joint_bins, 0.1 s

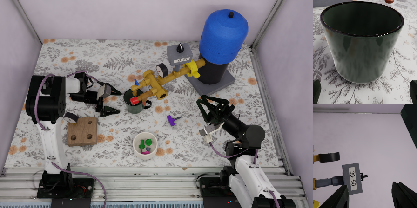R joints -2 45 7 63 -53 -73, 229 -182 289, 58 77 25, -21 -16 96, 43. L joints -2 126 70 -33 72 85, 359 132 47, -3 -95 -31, -100 1 6, 92. Camera -161 4 956, 49 -4 -87, -1 -100 4

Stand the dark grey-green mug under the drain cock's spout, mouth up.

128 128 128 128 128 128 120 130 127 133 112 128 137 255
